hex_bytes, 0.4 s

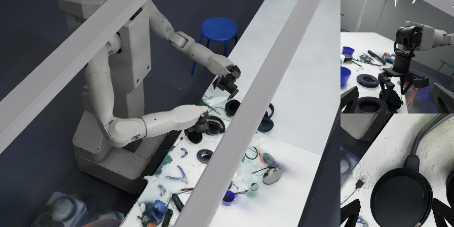R 125 1762 1388, -14 97 19, 97 10 22, 86. L 273 1626 1544, -40 -17 -90, -80 -42 43, 89. Base. Camera 1813, 0 76 65, 100 0 0

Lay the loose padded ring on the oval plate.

64681B4E17BA7F06A928F800800800800800800000800800800
